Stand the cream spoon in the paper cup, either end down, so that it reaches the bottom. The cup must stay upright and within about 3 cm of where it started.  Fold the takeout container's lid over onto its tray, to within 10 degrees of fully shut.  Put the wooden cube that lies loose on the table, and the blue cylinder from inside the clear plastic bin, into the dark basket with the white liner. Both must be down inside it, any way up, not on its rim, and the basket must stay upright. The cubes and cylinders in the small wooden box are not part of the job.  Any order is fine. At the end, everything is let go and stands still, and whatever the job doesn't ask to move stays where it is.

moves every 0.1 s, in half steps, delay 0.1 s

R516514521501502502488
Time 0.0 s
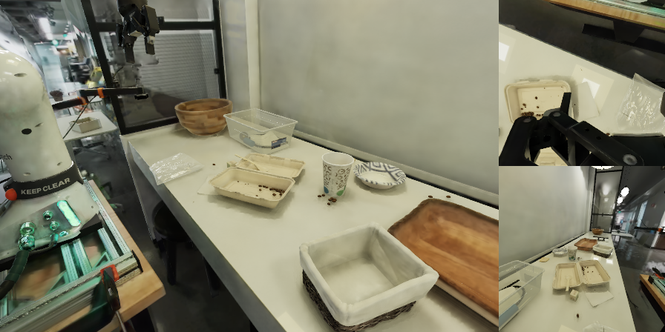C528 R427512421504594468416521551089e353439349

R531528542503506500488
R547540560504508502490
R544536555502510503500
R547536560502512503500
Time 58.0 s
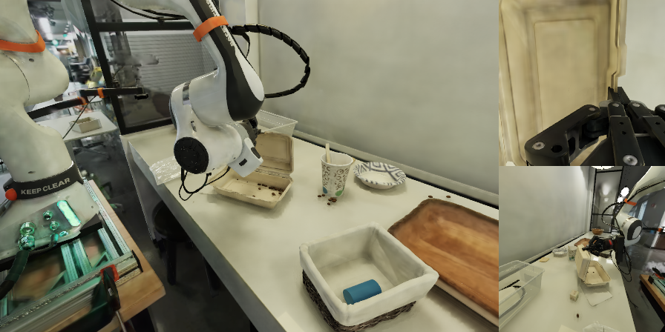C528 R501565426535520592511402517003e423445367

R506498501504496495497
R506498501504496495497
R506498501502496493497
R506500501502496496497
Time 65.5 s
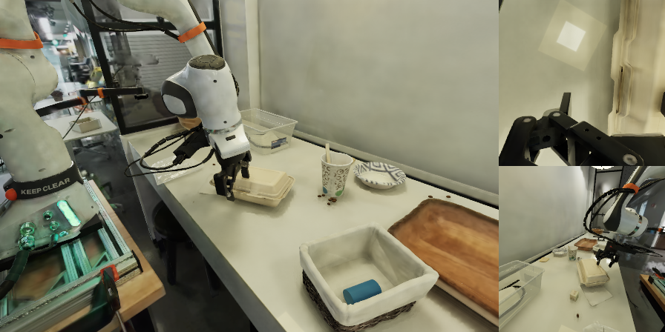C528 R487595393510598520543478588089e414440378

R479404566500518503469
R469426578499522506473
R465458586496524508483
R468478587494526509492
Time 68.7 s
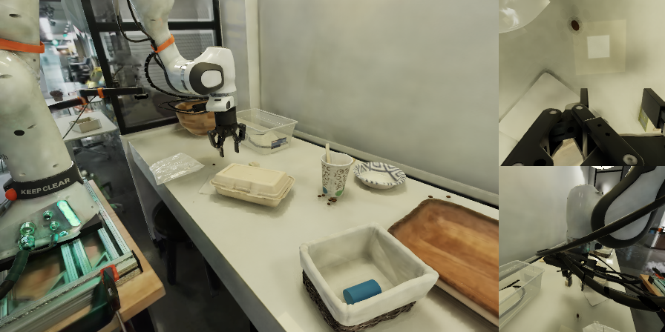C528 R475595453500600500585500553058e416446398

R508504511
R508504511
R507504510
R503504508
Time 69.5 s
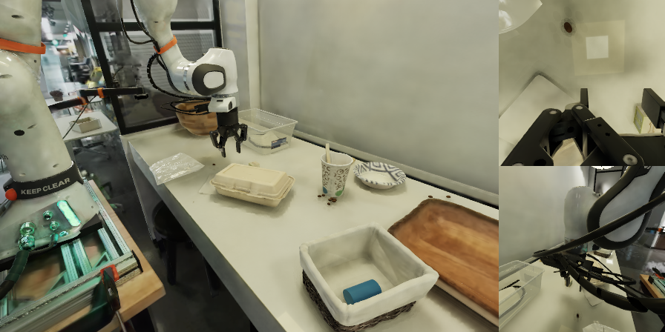C528 R476596454500600500585500553058e417447399

R497498500
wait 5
R527498492
R558500487
R560502487
R578508484501500502500
R587512482
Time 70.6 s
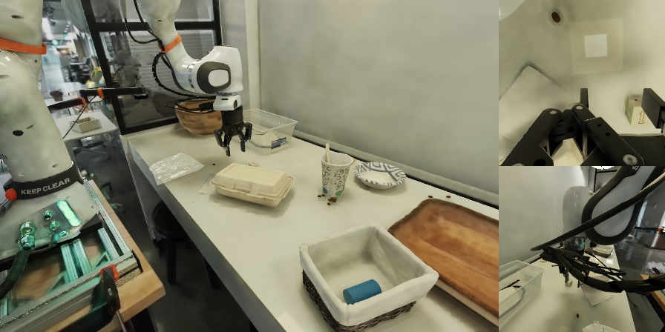C528 R482595453501600500585500552058e419448399

R572514486
R567524490
R561534492
R542546496
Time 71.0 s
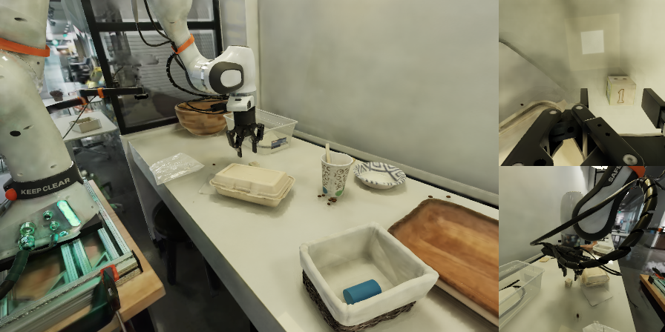C528 R493596450501600500586500552058e424451399

R529554498
R516558501
R512558503
R512548503
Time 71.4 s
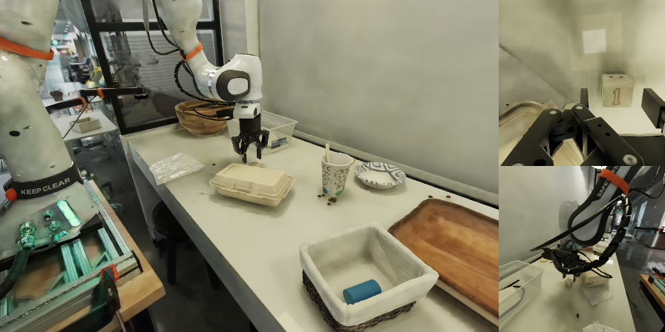C528 R495603450499600499586502552058e428456401

R514540502
R514528502
R514518502
R513510500503498498460
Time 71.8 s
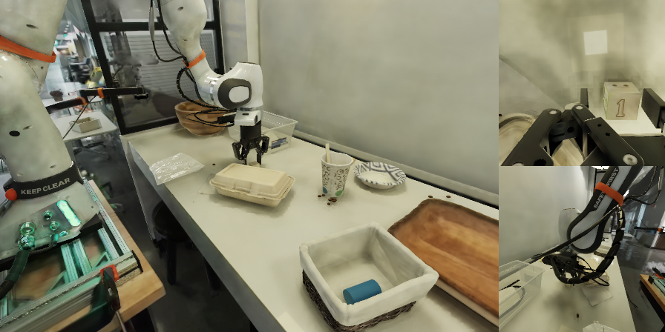C528 R495607450498600499586502552058e431458402

R513508500502498496460
R512506499502498496460
R509508498503498498460
R504506502502500499465
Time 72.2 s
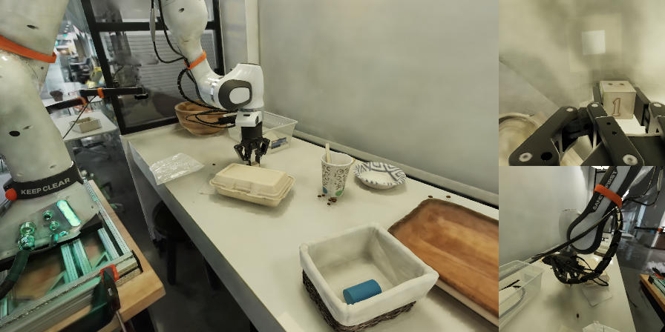C528 R497608450499600500585500552031e431459402

R501506502500500500470
R498506501500500500470
R498506501500500500470
R498506501
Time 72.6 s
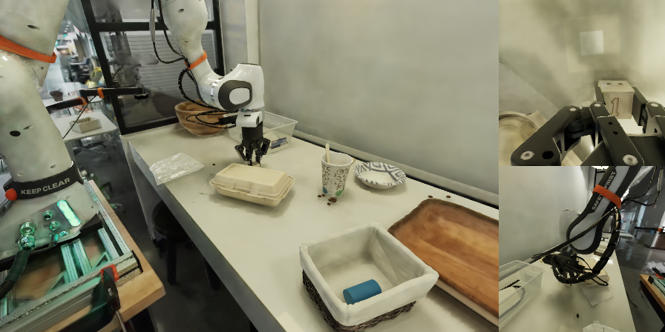C528 R497608450500600500585500552031e431458402

R498506501
R498506501
R498506501
R497464500
R497424500
R497384500
R495348496
R491326492
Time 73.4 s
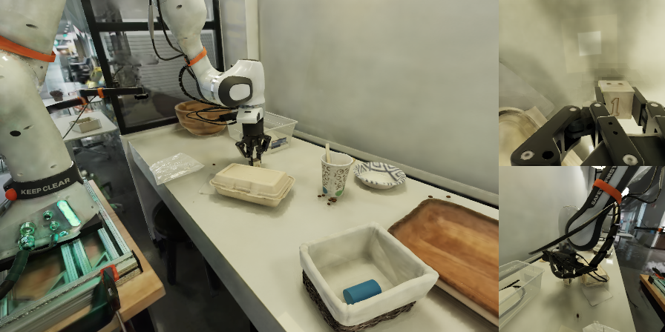C528 R499601451500600501586499552031e428455401

R486360488
R481362484
R477406482
R476438481
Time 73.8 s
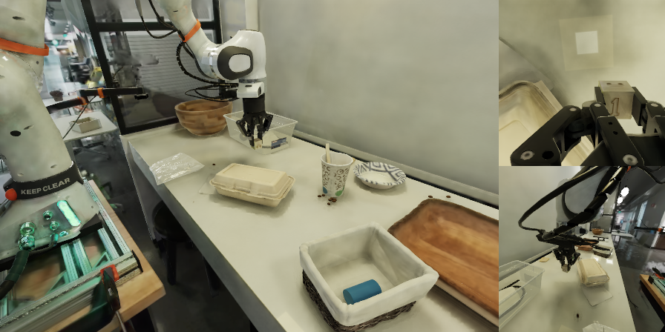C528 R500583452501600502586498552031e421448397

R476462481
R476474481
R481478484
R489478488
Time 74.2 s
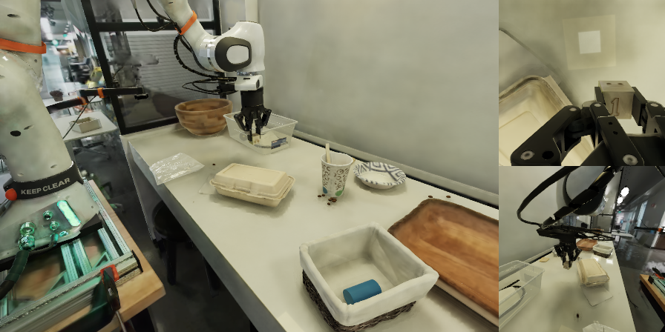C528 R498580451500600501585500552031e419446395

R495484494
R499490496
hold
R503504500
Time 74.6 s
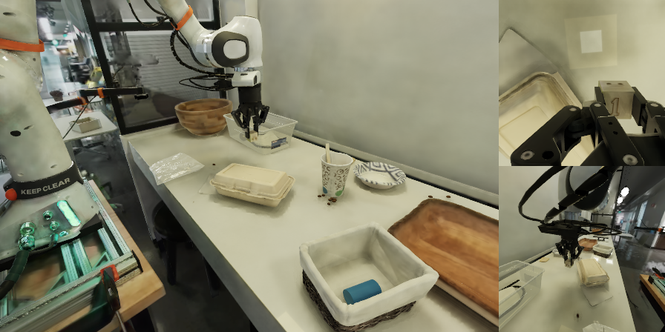C528 R496577450500600500585500552031e416444394

R506506501
R506506501
R506504501
R504504502
R505504504
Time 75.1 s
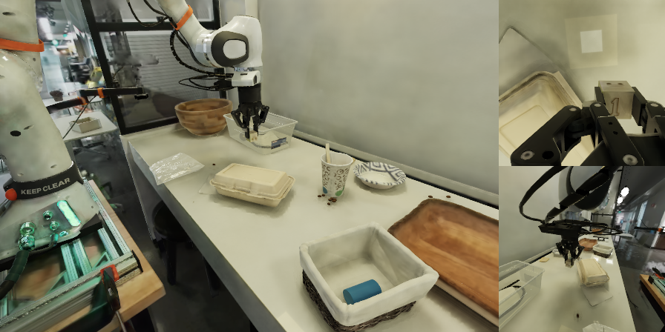C528 R496577450499600500586500552031e416444394

R504504505
R504504505
R504504505
R504504505
R505502504
R505500504
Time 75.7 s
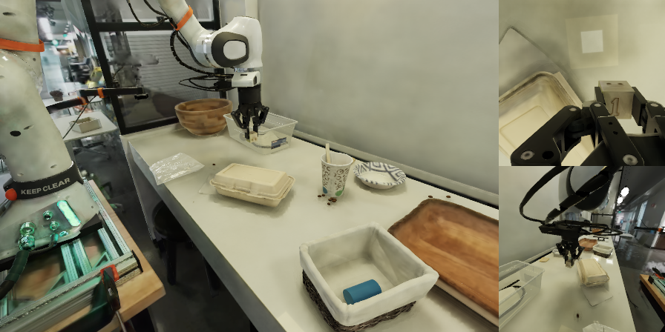C528 R496578450499600500585501552031e416444394

R507500502
R504500502
hold
hold
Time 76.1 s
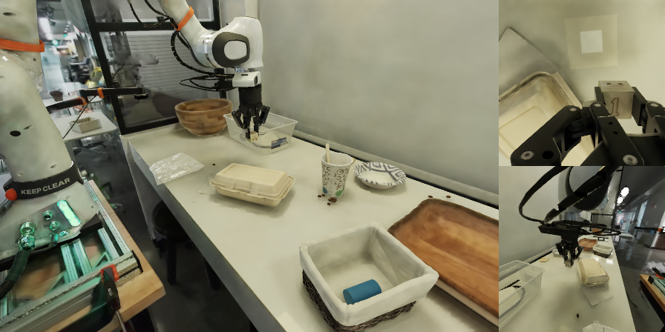C528 R497578450499600500586500552031e417445394

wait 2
R511500472
R522498443499502498490
R532498419499504498490
R524498425
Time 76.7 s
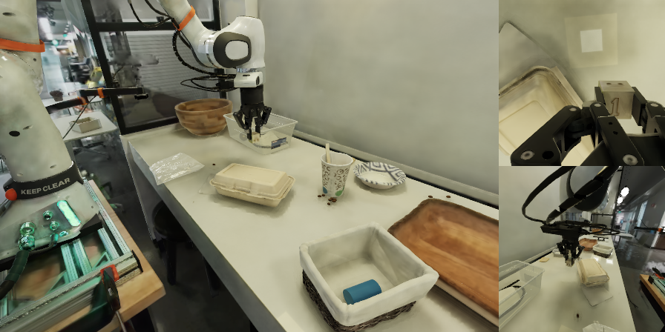C528 R500578445499600500586500551031e418445393

R520498420500504500490
R516496418500504500490
R517494412
R510492427502504499490
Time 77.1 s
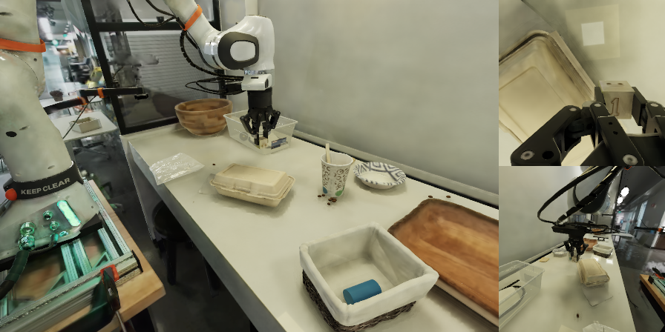C528 R505579433499600499587501550031e419445390

R509488426502506499490
R508486421502506499490
R511486412502506499490
R506486428
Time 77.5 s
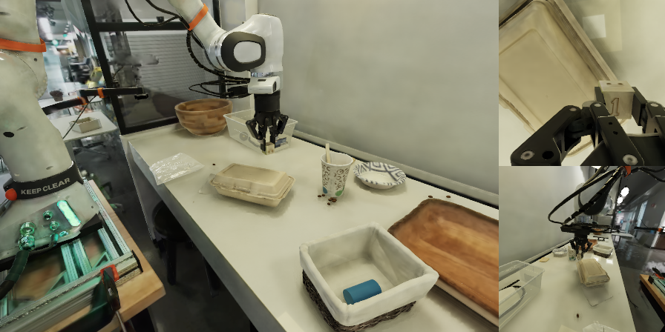C528 R510579422499600499588501547031e420445387

R506486425
R508486424503504500490
R511486414503506500490
R506486428
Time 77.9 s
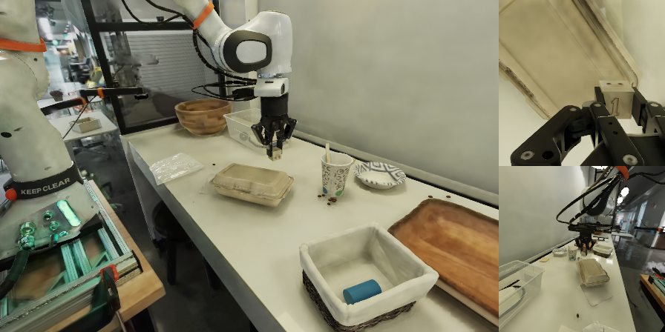C528 R513579412499600499589501546031e421445384

R508486427
R512484426502504499490
R517484420502506499490
R514484435
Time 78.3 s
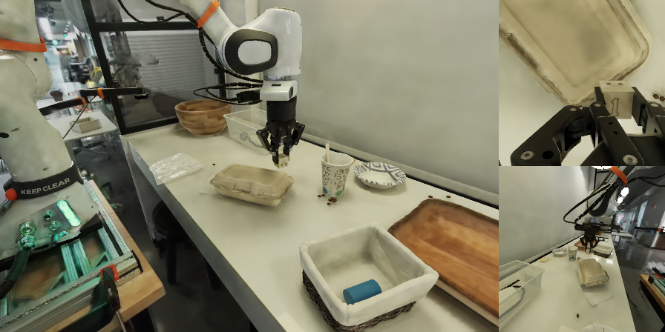C528 R517578398499600499590501544031e422445381

R517486432
R519488428503504500490
R523488420503506500490
R520492433
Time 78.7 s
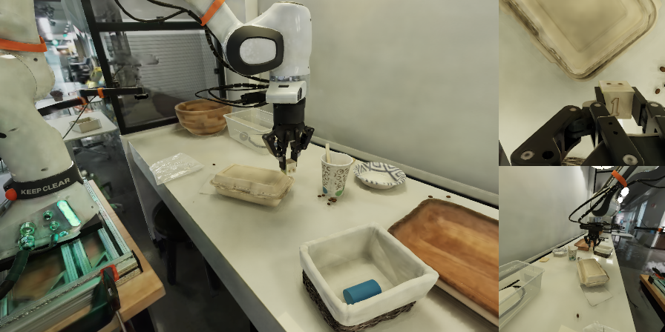C528 R521577387501600499591500542031e423445378

R521494432
R523498430502504503490
R527498422501506504490
R521498434501504504490
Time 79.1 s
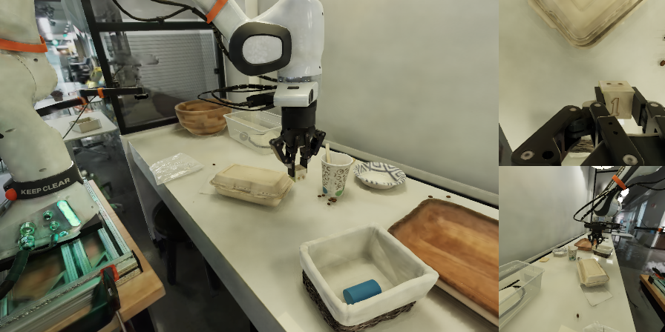C528 R525576376501600500592499540031e424445375

R523498430501504504490
R524498429501504504490
R528498421502506503490
R524498435502504503490
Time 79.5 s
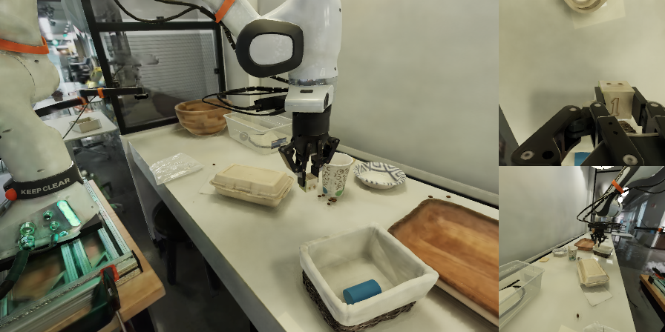C528 R529576364501600499593499538031e427447373

R524498432502504503490
R526498428501504504490
R528496421501506504490
R525498436501504504490
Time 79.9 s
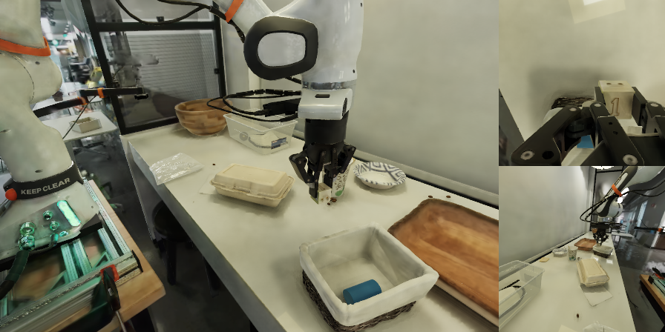C528 R533576353501600499593499536031e431450370

R527498432502504503490
R529500428502504503490
R533498420502506503490
R525498434501504504490
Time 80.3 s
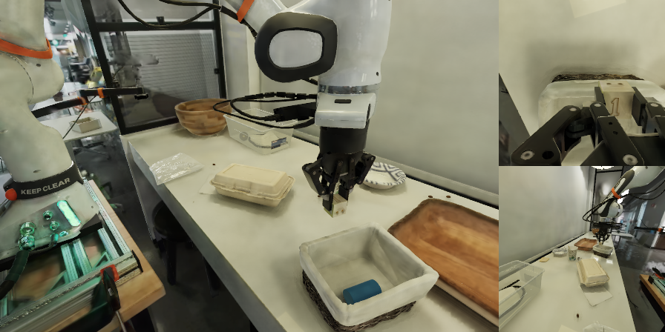C528 R537576341501600500594499533031e434453367

R524520439501504504490
R525542446
R522548456
R516568468
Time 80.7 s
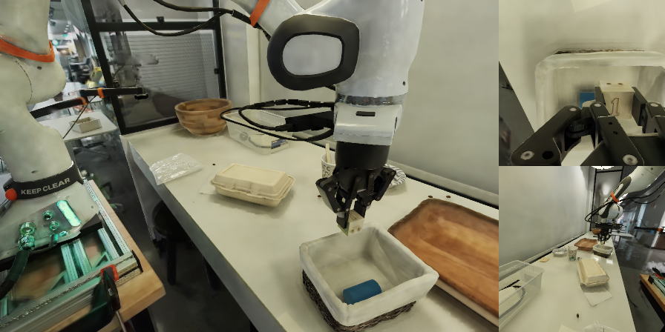C528 R540580332500600500595500532031e439458364

R512580483
R511568494
R510568500
R511562502
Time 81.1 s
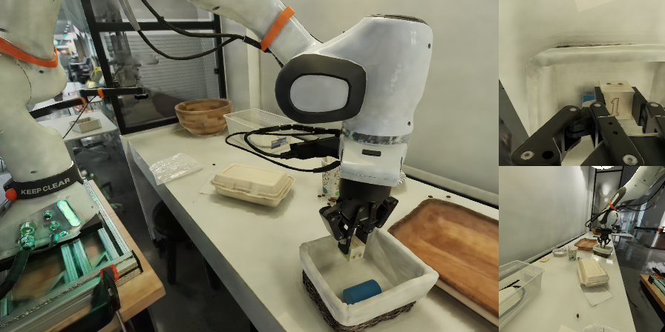C528 R540591330499600500595502532031e444464362

R511554502
R511546502
R508536501
R507528502
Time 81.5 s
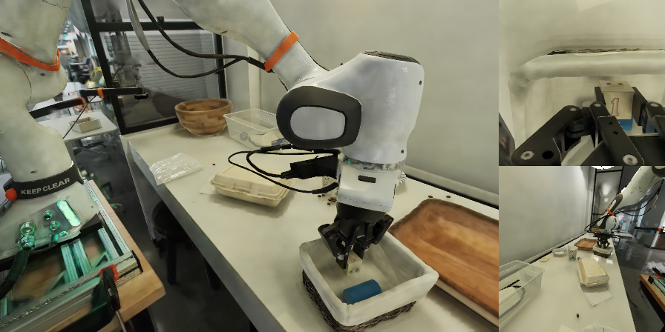C528 R540600330498600499595502532031e447468362

R506522501
R506518501
R506516501
R506510501
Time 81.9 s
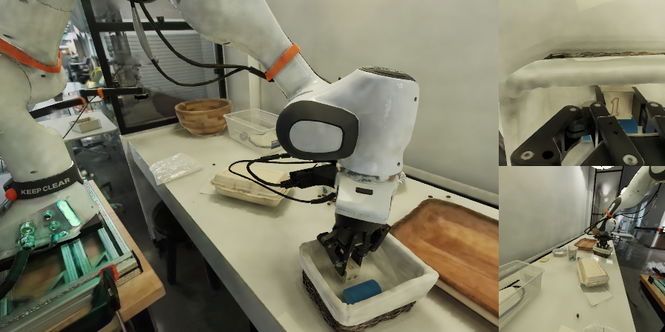C528 R540604330498600499595502532031e448470362

R506510501
R505512504
R505510504
R507508502503502498516
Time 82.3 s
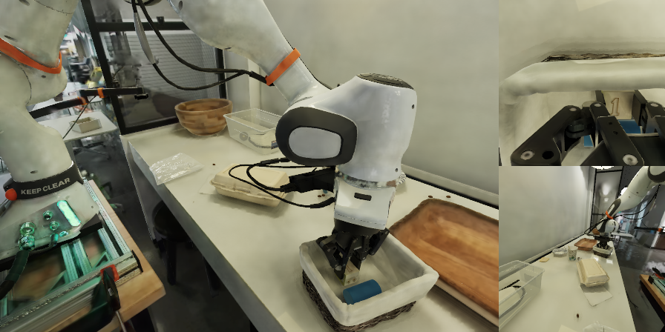C528 R540605330498600499595502532031e449471362

R507504502503502498516
R507504502502502499516
R506504501500500497508
R507500502
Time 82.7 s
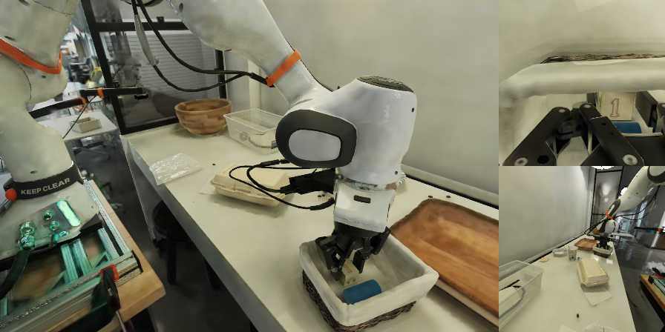C528 R540606330499600500595501531047e449472362

R504500502
hold
hold
hold
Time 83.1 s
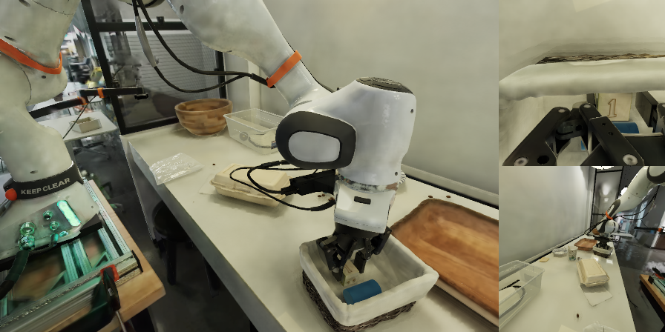C528 R541606330500600500595500531047e449472362

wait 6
R498452501
R498404501
R496360501
R488330501
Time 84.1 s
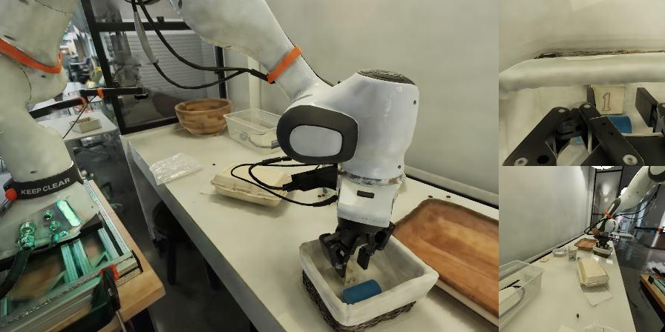C528 R543599330502600500595498532047e447468362

R480318500
R473320500499500506500
R469376498498500507500
R469430496496502508500
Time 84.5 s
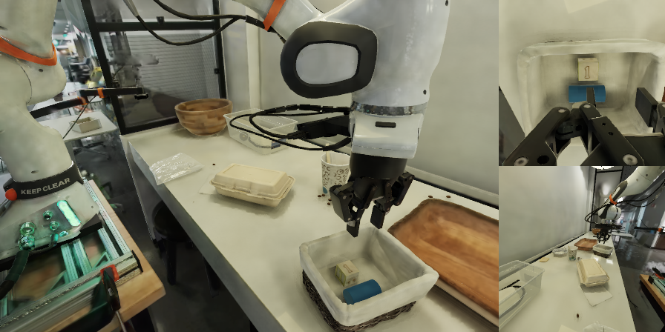C528 R545573331503600503595496532047e440459363

R470478493494502509500
R470502490493502510500
R471508492492502509500
R476504491493502508500
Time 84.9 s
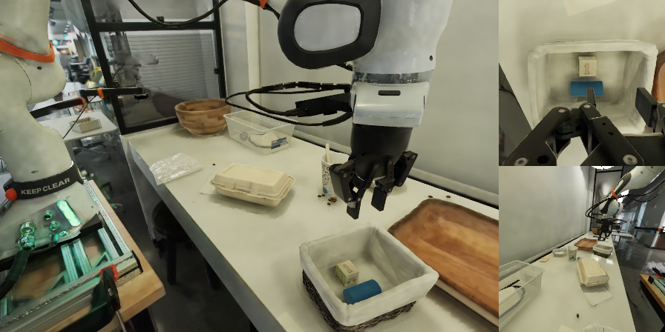C528 R543570331503600503595497532047e437456364

R482500493495504506500
R489494496
R493492498
R497492500
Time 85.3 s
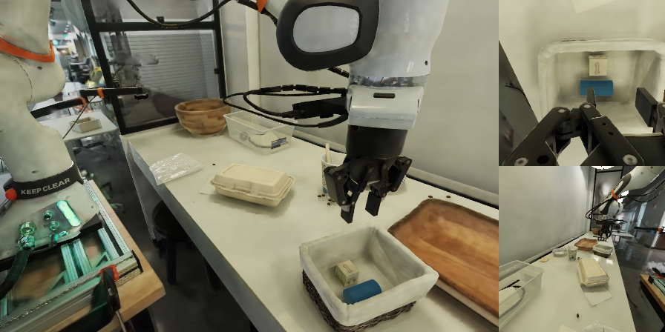C528 R541571330499600500595501531047e437456364

R498492501
R500494500
R500496500
hold
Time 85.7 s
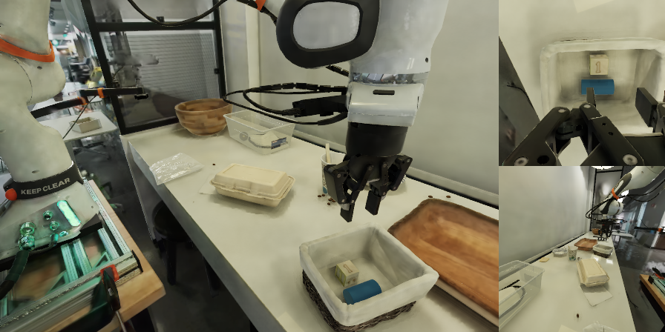C528 R541570330499600500595501531047e437456364

hold
hold
hold
hold
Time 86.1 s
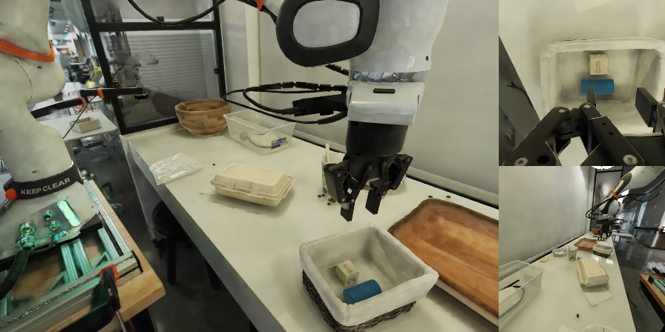C528 R541570330499600500595501531047e437456364

hold
hold
hold
hold
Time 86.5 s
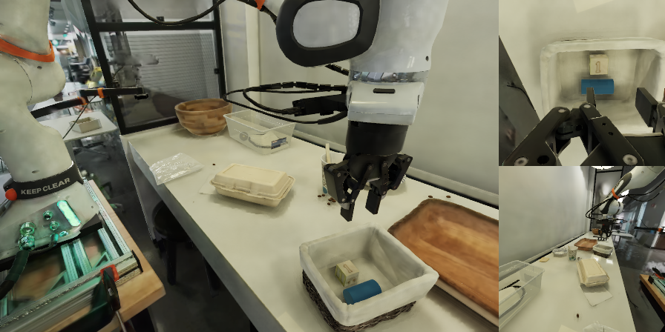C528 R541570330499600500595501531047e437456364

hold
hold
hold
hold
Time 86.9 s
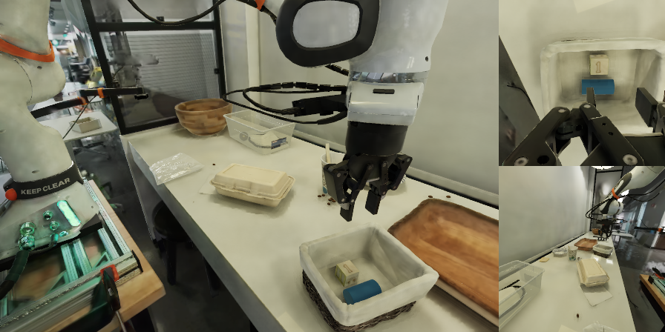C528 R541570330499600500595501531047e437456364

done
